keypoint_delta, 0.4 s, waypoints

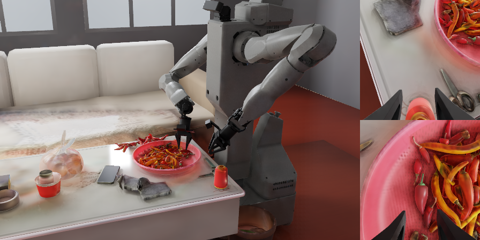R 14 790 1755, -10 87 -49, -98 1 21, 35. L 139 703 1533, -63 77 6, 9 -1 100, 37. Camera 886, 0 34 94, 100 0 0

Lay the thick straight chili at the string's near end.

R497510497503502501494502503 L500500500501500504500500495
